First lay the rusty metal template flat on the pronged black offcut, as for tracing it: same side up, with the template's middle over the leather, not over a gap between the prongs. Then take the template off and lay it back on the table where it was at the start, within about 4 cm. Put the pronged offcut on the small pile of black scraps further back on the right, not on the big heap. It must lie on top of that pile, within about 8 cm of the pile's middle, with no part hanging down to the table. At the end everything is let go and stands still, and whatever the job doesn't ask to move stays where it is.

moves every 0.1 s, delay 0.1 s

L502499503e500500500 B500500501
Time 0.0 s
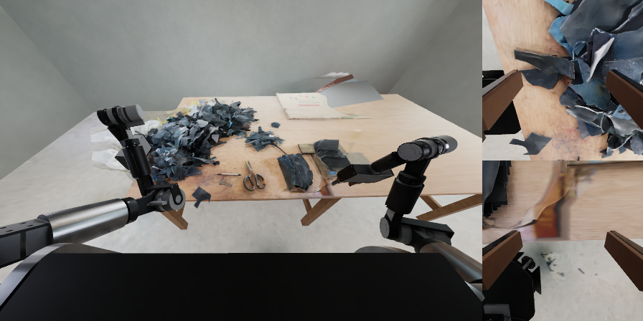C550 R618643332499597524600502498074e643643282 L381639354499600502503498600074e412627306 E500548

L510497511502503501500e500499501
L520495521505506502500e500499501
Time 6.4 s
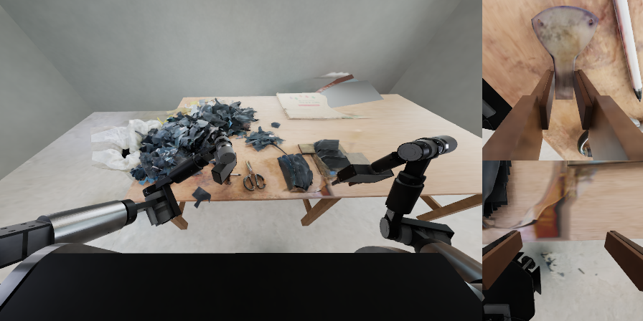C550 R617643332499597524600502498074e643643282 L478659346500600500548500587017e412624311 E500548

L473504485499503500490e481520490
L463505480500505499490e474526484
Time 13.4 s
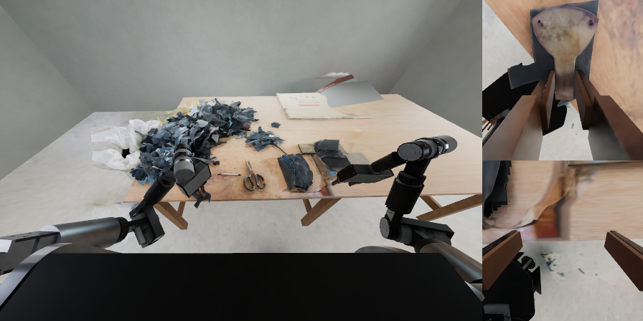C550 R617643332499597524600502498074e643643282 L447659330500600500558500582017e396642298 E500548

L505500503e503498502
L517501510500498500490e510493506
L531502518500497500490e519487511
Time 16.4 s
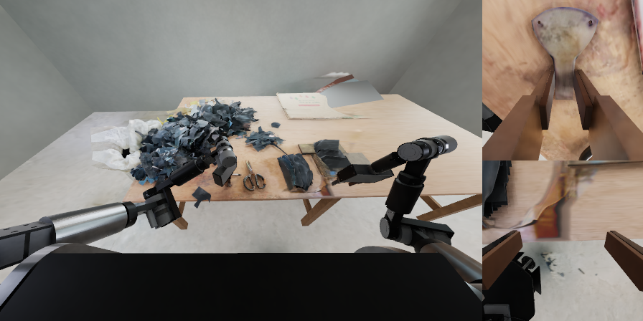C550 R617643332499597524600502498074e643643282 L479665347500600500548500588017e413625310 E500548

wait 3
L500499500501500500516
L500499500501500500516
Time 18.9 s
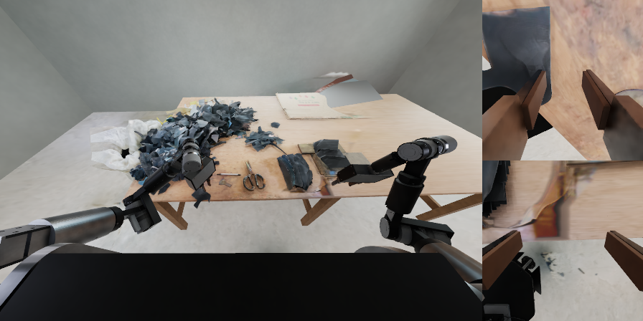C550 R617643332499597524600502498074e643643282 L446661337501600500555500583032e386634306 E500548

L474500489e478506492
L491500496e493502497
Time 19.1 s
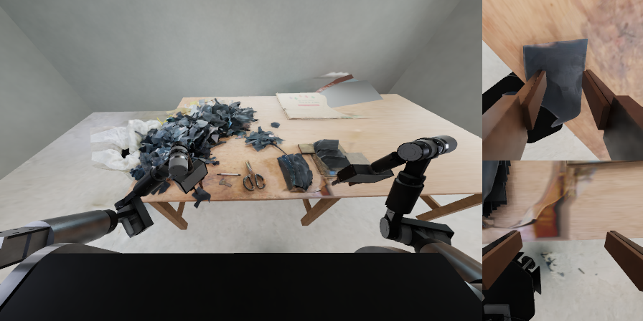C550 R617643333499597524600502498074e643643282 L440661335500600500557500582032e381636304 E500548

hold
hold
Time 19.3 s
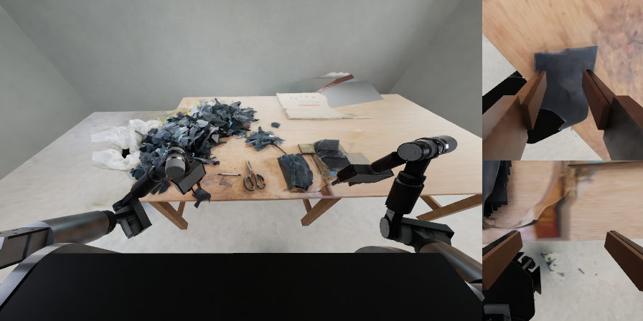C550 R617643332499597524600502498074e643643282 L440661334500600500557500582032e380636303 E500548

hold
hold
L500502500500500501540
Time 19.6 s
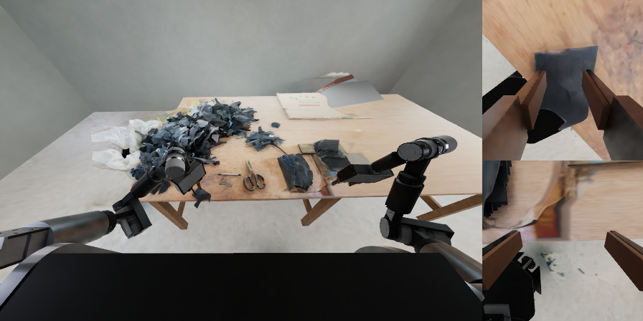C550 R617643332499597524600502498074e643643282 L440661334500600500557500582032e380636303 E500548

L500503500500500501540
L500503500500500500520
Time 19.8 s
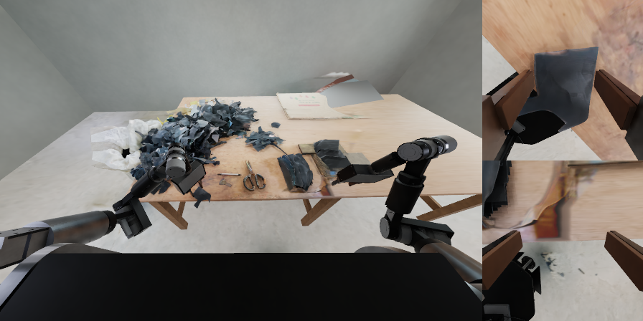C550 R617643332499597524600502498074e643643282 L439662334500600500557500582071e380636303 E500548

L500503500
L500503500e505506494
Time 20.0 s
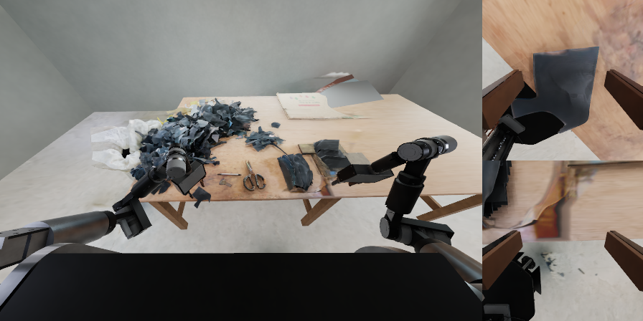C550 R617643332499597524600502498074e643643282 L440662335500600500557500582073e380637303 E500548

L500502500e507507493
L501502499
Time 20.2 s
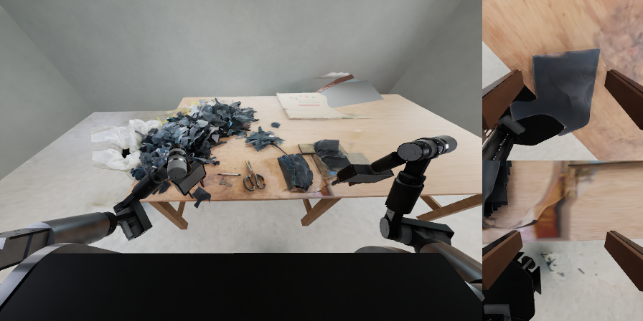C550 R617643332499597524600502498074e643643282 L439663335500600500557500582073e381638302 E500548

L500502500
L500502500
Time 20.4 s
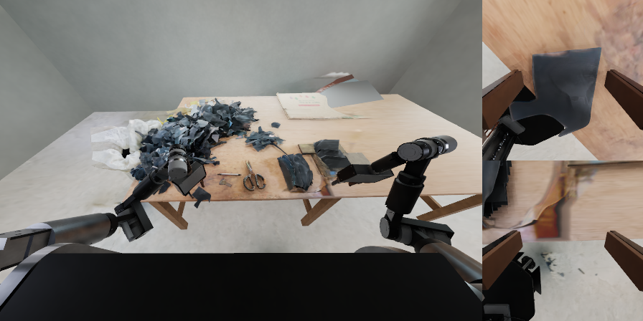C550 R617643332499597524600502498074e643643282 L440663335500600500557500582073e382639301 E500548

L500502500
L500502500e504505495
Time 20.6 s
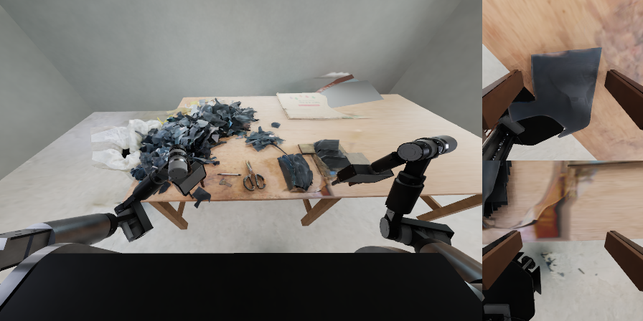C550 R617643332499597524600502498074e643643282 L440664335500600500557500582073e382639301 E500548

L500502500e505506494
L500503500
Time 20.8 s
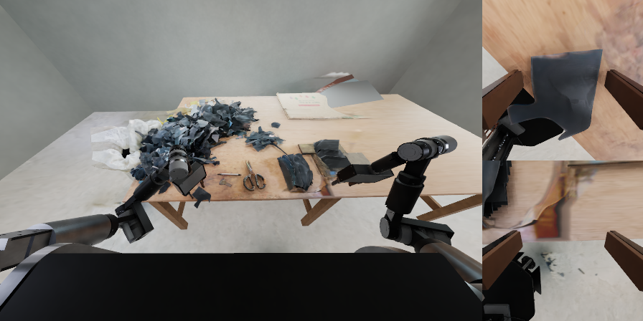C550 R617643332499597524600502498074e643643282 L439664335500600500557500582073e382640300 E500548

L500503500
L500502500
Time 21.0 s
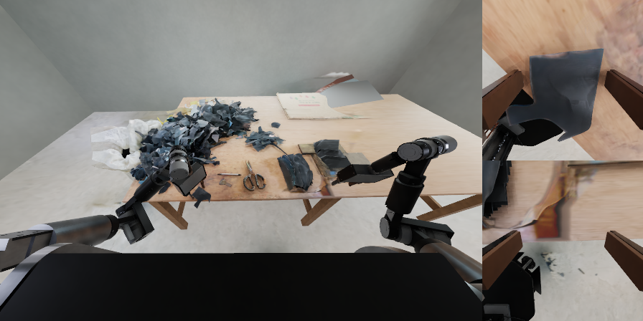C550 R617643332499597524600502498074e643643282 L439665335500600500557500582073e383640299 E500548

hold
hold
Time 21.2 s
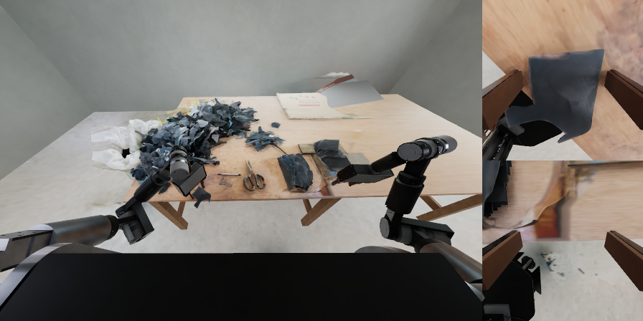C550 R617643332499597524600502498074e643643282 L439665335500600500557500582073e383641299 E500548

Le504503497
Le504503497
hold
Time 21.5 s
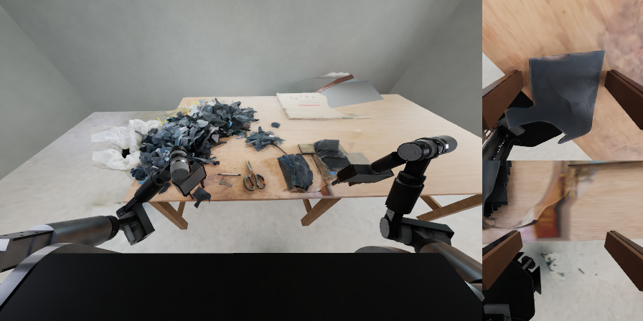C550 R617643332499597524600502498074e643643282 L439665335500600500557500582073e383641299 E500548

hold
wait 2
L500500500500501500460
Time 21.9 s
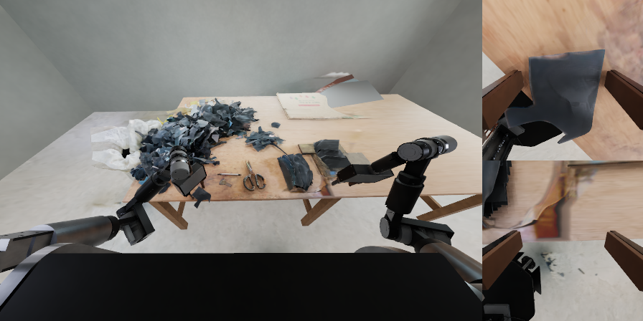C550 R617643332499597524600502498074e643643282 L439665335500600500557500582073e383641299 E500548

L500500500500501500460
L500500500500500500460
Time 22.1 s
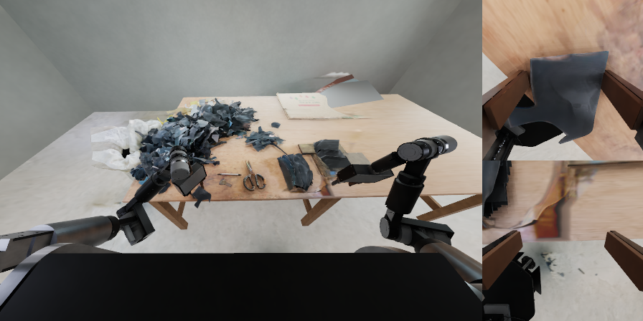C550 R617643332499597524600502498074e643643282 L439665335500600500558500582064e383641299 E500548

L500500500500500500460
L500499500500500500460
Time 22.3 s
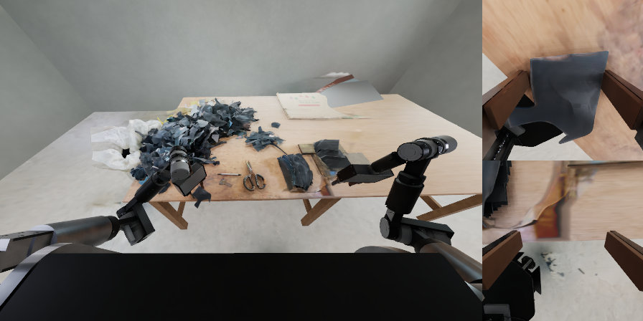C550 R617643332499597524600502498074e643643282 L439665335500600500558500582064e383641299 E500548

L500493500
L500488500
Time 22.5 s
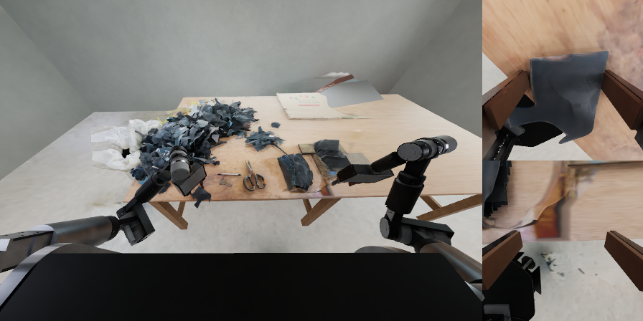C550 R617643332499597524600502498074e643643282 L439665334500600500558501582064e384641299 E500548

L501486500
L501486500
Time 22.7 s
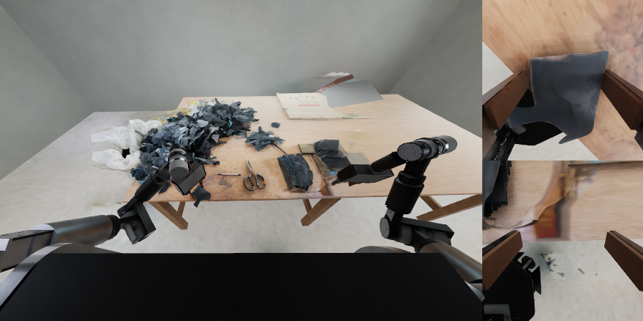C550 R617643332499597524600502498074e643643282 L439662334500600500558501582064e385640300 E500548

L500489501
L500495501
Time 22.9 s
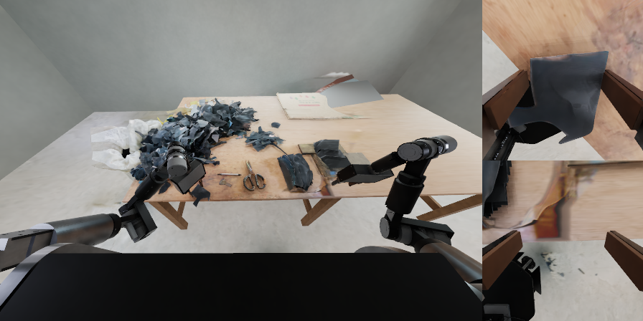C550 R617643332499597524600502498074e643643282 L439659334500600500558500582064e386639301 E500548

hold
hold
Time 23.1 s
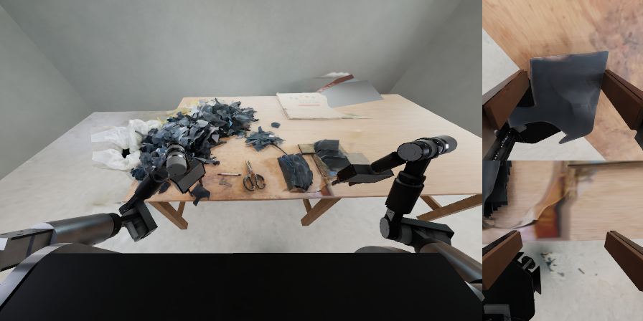C550 R617643332499597524600502498074e643643282 L439659335500600500558500582064e386638302 E500548

hold
L506496506e501493507
L521486520501502500490e504474525
L534475533e508453542
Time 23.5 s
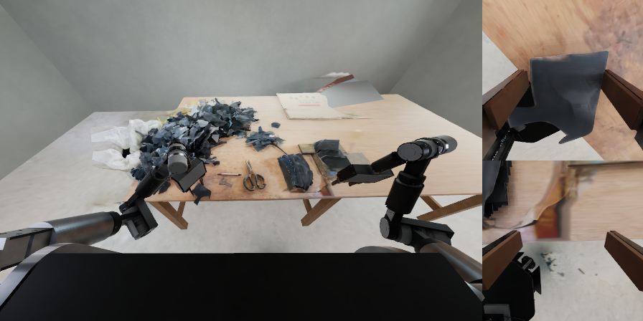C550 R617643333499597524600502498074e643643282 L444657338500600500558500581064e387633307 E500548

L536468537e510441546
L530467533500499500490e509442539
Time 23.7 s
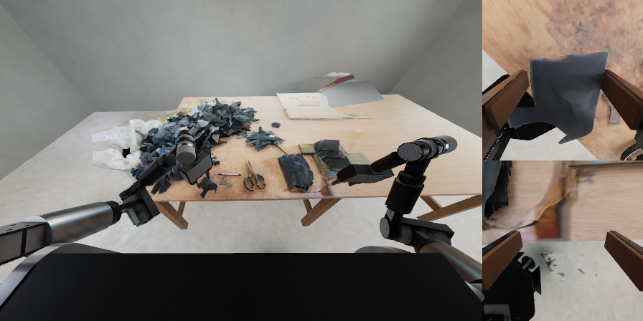C550 R618643332499597524600502498074e643643282 L452650346500600500559500581063e389622316 E500548

L518477522e506460524
L505490509e502484509
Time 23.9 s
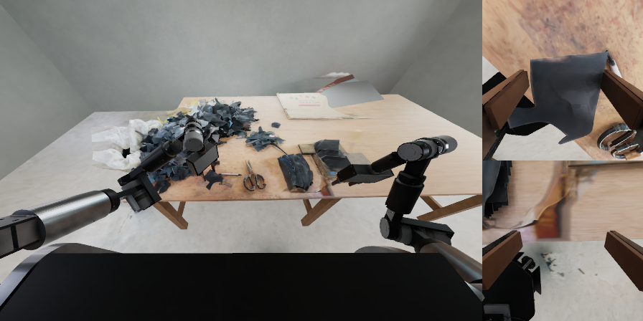C550 R618643332499597524600502498074e643643282 L457645351500600500558500581063e390613321 E500548

L500498501
hold
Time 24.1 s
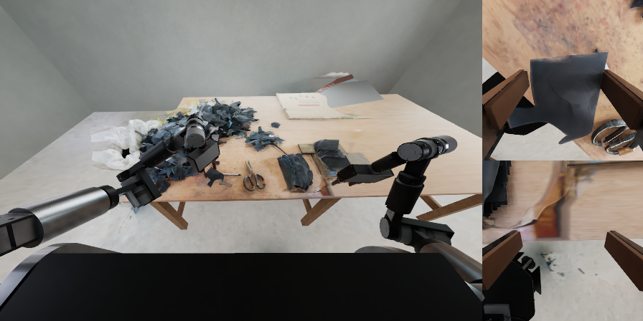C550 R618643332499597524600502498074e643643282 L457644352500600500558500581063e391611322 E500548

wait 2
B505498494
B509495489
B513493484
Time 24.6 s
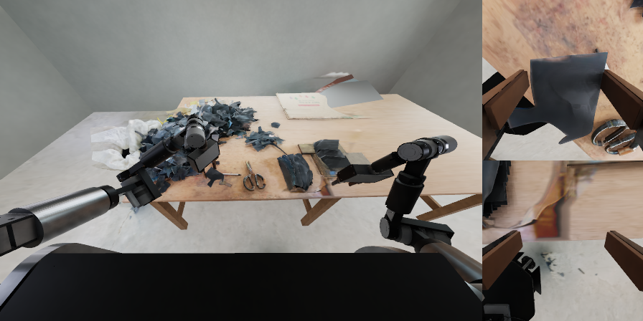C550 R618643332499597524600502498074e644643282 L457644352500600500558500581063e391611323 E500548

B517491481
B518490479
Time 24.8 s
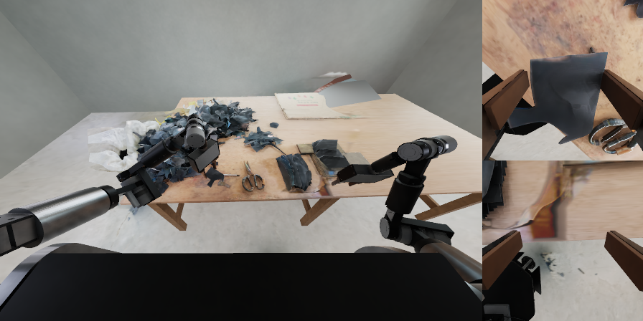C550 R619643332499597524600502497074e645643281 L459644353500600500559500581063e392611324 E500548

B518490478
B518490478
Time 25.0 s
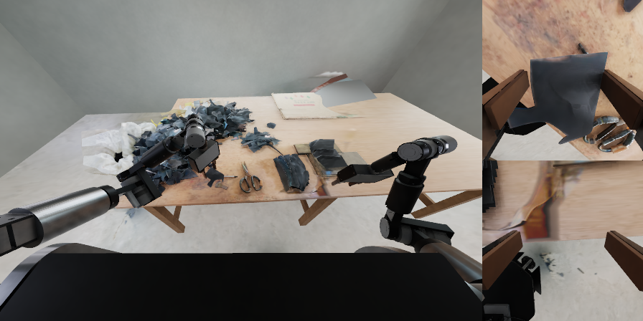C548 R623641338499597524600502498074e649641287 L463643357500600500558500581063e396610328 E500548

B518490478
B518490478
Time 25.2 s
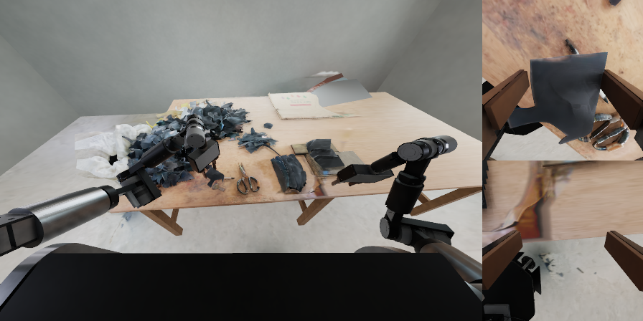C548 R623642339499597524600502498074e649642288 L463643358500600500558500581063e396610329 E500548

B518490478
B518490478
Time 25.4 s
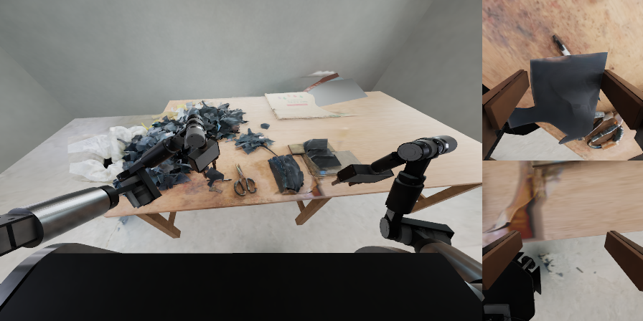C548 R622639336499597524600502498074e649639286 L462640355500600500558500582063e396607325 E500548

B518490477
B518490477
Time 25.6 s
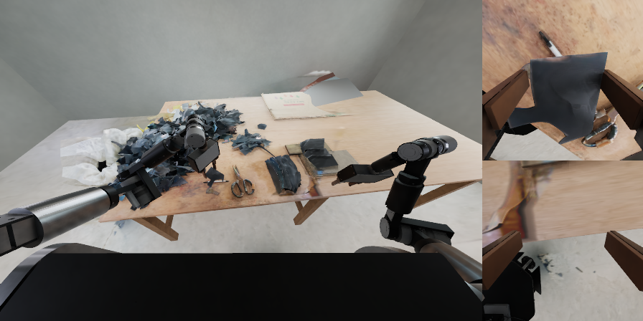C548 R622641336499597524600502498074e647641285 L461643355500600500558500581063e395609326 E500548

B518490477
B518490478
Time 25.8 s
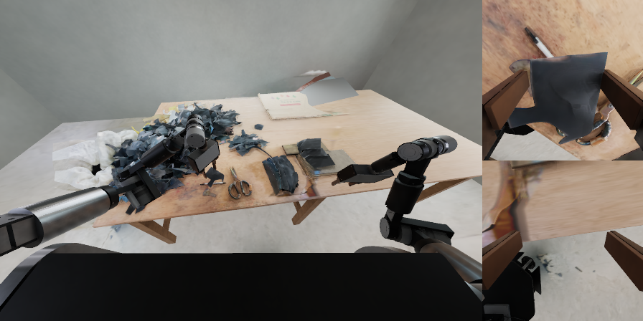C548 R622643337499597524600502497074e648643286 L462644357500600500559500581063e395611328 E500548

B518490478
B518490478
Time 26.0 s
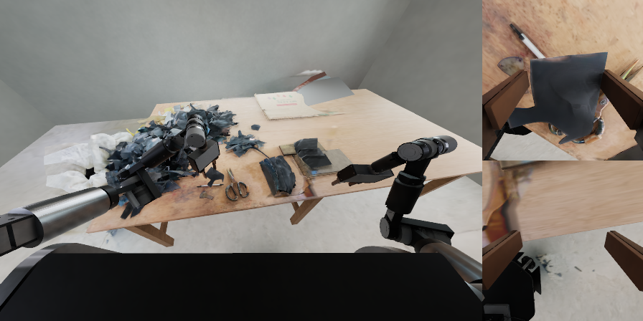C549 R627643335499597524600502497074e653643284 L467644355500600500559500581063e400611326 E500548

B518490478
B518490478
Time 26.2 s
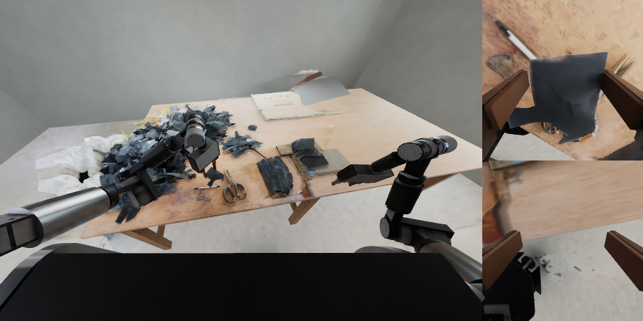C548 R622643339499597524600502498074e648643289 L462645358500600500558500582063e395611328 E500548

B518490477
B518490477
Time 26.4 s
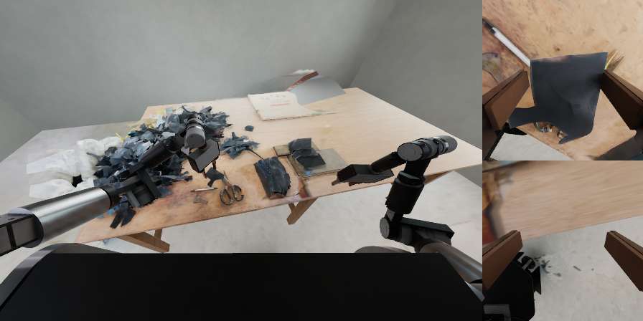C548 R622643339499597524600502498074e648643289 L462645358500600500558500582063e395611328 E500548

B518490477
B518490478
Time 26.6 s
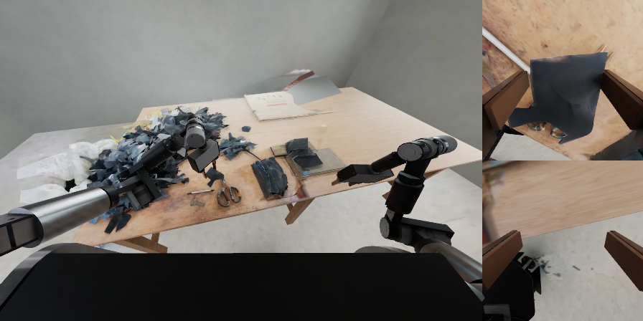C549 R623641335499597524600502498074e649641285 L462642354500600500558500581063e396609325 E500548

B518490478
B518490478
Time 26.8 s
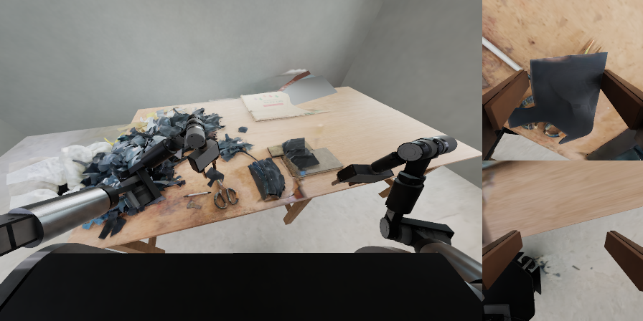C549 R620641336499597524600502497074e646641286 L460642356500600500559500581063e393609327 E500548

B518490478
B518490478
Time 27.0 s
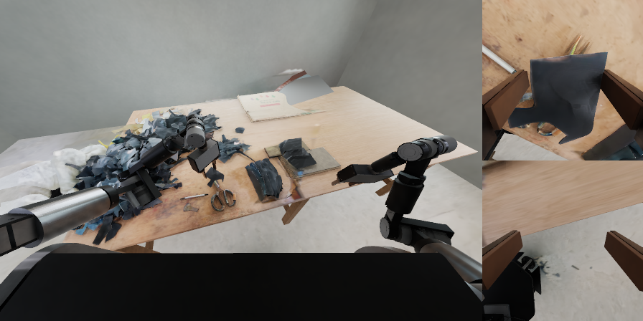C548 R619641335499597524600502497074e645641284 L459643355500600500559500581063e392609326 E500548

B518490478
B519490478
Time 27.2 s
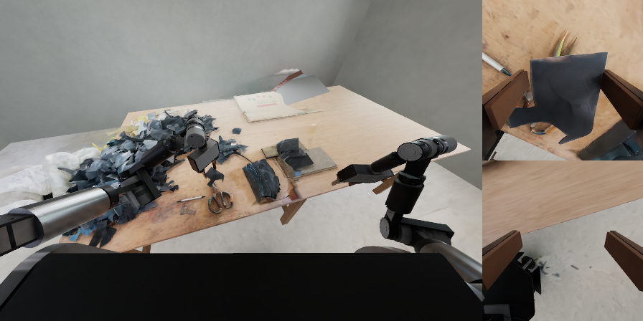C549 R621642336499597524600502497074e646642285 L461643357500600500559500581063e394610328 E500548

B519490478
B519490477
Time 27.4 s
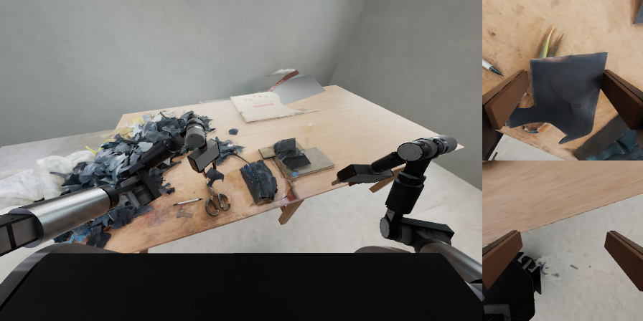C548 R622640339499597524600502498074e648640289 L462642357500600500558500582063e395609328 E500548

B518490477
B518490478
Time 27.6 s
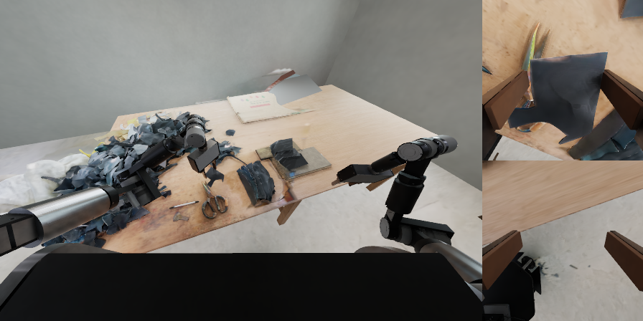C549 R625643334499597524600502497074e650643283 L464644354500600500559500581063e398611325 E500548

B518490478
B518490478
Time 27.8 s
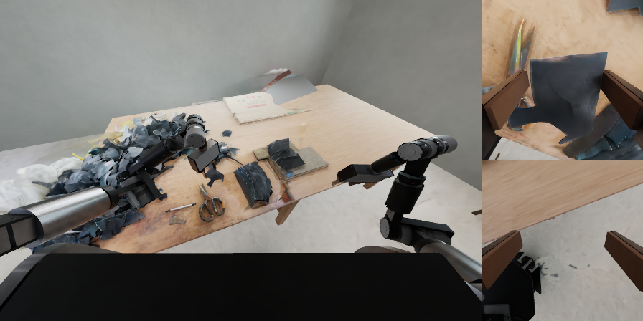C548 R622639341499597524600502497074e647639290 L461640361500600500559500581063e395607332 E500548

B518490478
B518490478
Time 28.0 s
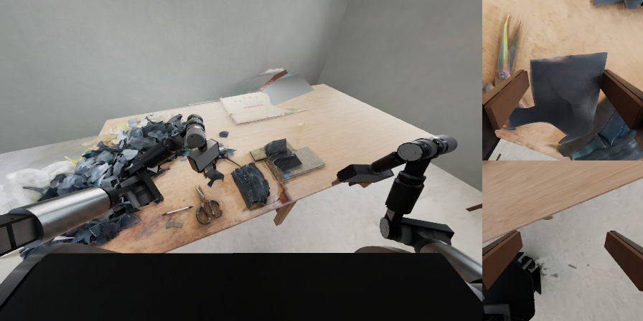C548 R622641336499597524600502497074e648641285 L462643356500600500559500581063e395610327 E500548

B518491477
B514493483
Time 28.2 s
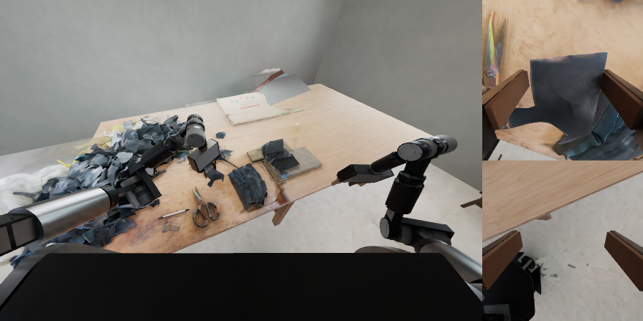C548 R620640337499597524600502498074e646640287 L459641357500600500558500581063e393608328 E500548

B510495489
B506497494
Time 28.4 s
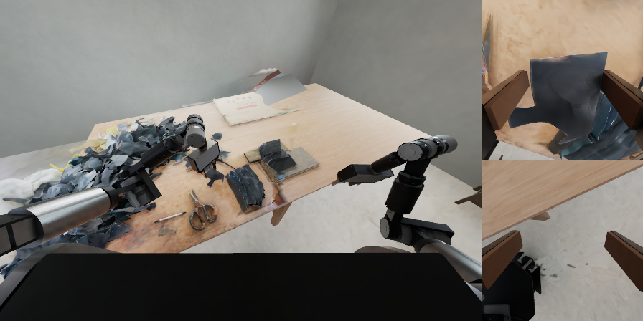C549 R622638337499597524600502498074e648638286 L461639356500600500558500581063e395606326 E500548

hold
hold
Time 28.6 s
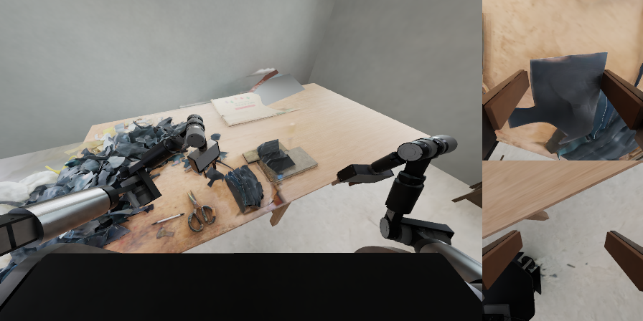C549 R621638337499597524600502499074e647638287 L460639355500600500558500582063e394606325 E500548

hold
hold
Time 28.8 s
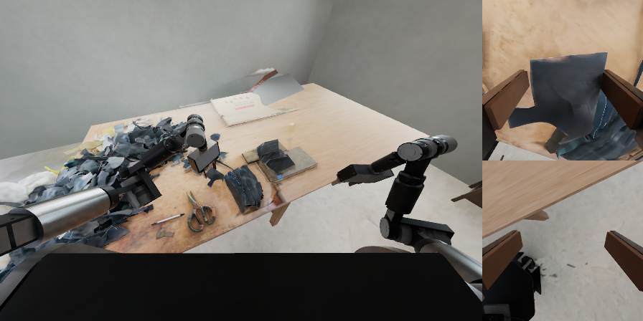C549 R621638337499597524600502499074e647638287 L460639355500600500557500582063e394606325 E500548

hold
L500500504500499500490e501498501
L498501516e501494503
L495502531e501489505
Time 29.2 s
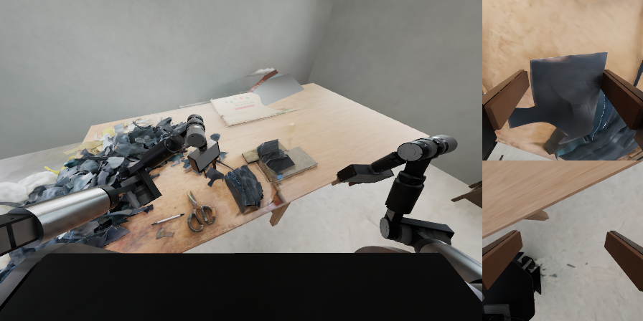C549 R621638337499597524600502499074e647638287 L460640358500600500557500582063e394605325 E500548

L491503542e502485507
L486504550e502482508
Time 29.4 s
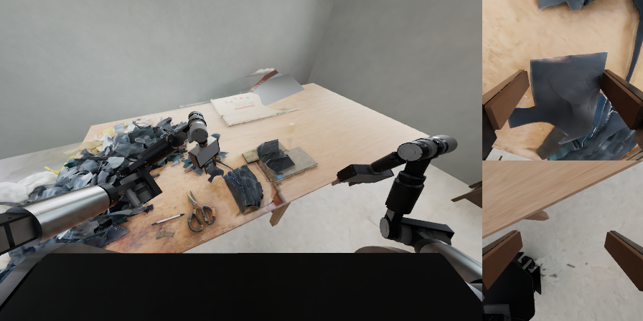C549 R621638337499597524600502499074e647638287 L458641367500600500557500582063e394602327 E500548

L481505553e502480508
L477505552e502479508
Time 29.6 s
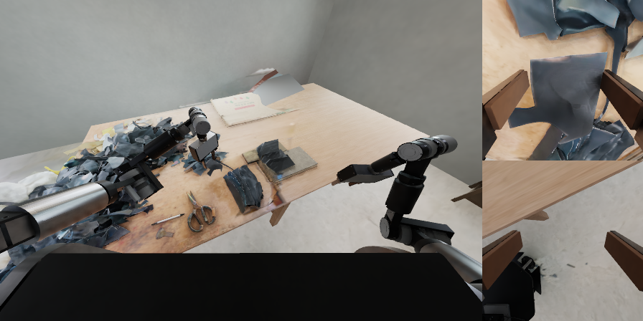C549 R621638337499597524600502499074e647638287 L454642379500600500557500582063e394598328 E500548

L473505548e502480507
L472505542e501481506
